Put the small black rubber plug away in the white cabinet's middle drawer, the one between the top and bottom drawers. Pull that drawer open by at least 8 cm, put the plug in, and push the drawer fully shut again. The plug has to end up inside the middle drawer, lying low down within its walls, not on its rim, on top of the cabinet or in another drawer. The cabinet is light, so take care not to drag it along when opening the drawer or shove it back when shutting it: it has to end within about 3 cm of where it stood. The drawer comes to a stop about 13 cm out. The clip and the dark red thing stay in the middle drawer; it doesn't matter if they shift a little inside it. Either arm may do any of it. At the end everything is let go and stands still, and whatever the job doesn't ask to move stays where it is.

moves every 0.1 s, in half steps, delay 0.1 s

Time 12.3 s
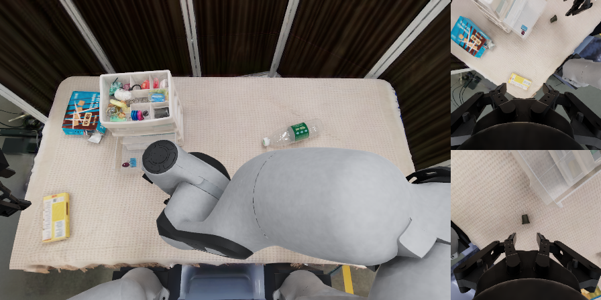C570 R469693283500600500555500584049e545555238 L383641274501600499563499423085e444558173

hold
R489518508
R478536513
R470564516500498500500
R472574518
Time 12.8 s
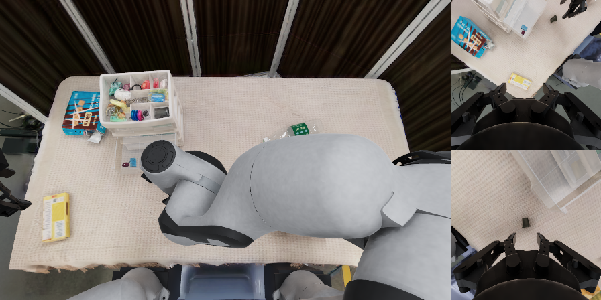C570 R466698284500600499554501584049e544558244 L383641274501600499563499423085e444558173

R483564510
R493550505
R501530504
R498520502
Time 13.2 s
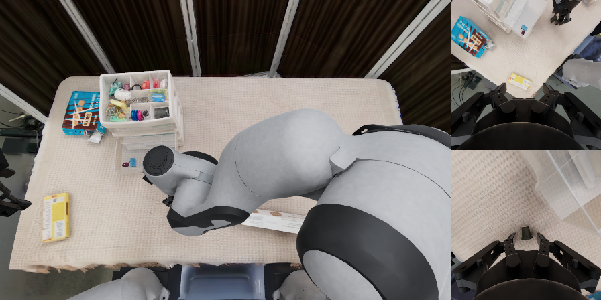C570 R464710285500600500554500584049e541566255 L383641274501600499563499423085e444558173

R498510502500500500460
R498504500502500500460
R498502502502500500460
R498502500500500500464
